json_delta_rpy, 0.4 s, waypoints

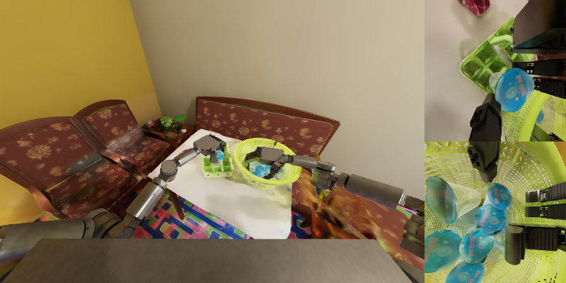R 452 -252 132, -17 18 -97, -78 -62 3, 72, tips -59 -52 145, -79 -134 144, -55 -153 142, -6 -90 64. L 536 -33 162, -12 -24 -96, 94 -33 -3, 43, tips -57 81 130, -66 140 126, -33 139 122, -11 105 32. Base. Camera 55 -2 664, 78 0 -63, 0 -100 1

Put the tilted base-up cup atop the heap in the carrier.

{"right": {"position": {"x": 0.0, "y": -4.0, "z": -6.0}, "grip": 0.63, "thumb": {"thumb_x": 0.0, "thumb_y": 1.0, "thumb_z": 0.4}, "index": {"index_x": -1.1, "index_y": -1.9, "index_z": 0.5}, "middle": {"middle_x": -1.0, "middle_y": -1.7, "middle_z": 0.4}}, "left": {"position": {"x": 0.0, "y": -2.0, "z": -6.0}, "rotation": {"roll": 0.7, "pitch": 1.0, "yaw": 0.4}, "grip": 0.28, "thumb": {"thumb_x": 0.3, "thumb_y": -1.6, "thumb_z": 1.4}, "index": {"index_x": 0.1, "index_y": -0.3, "index_z": -0.1}, "middle": {"middle_x": 0.0, "middle_y": 0.1, "middle_z": 0.0}, "ring": {"ring_x": -0.1, "ring_y": 0.0, "ring_z": -0.2}}, "base": {"forward": -0.2, "left": 0.3, "turn_left": 0.0}}
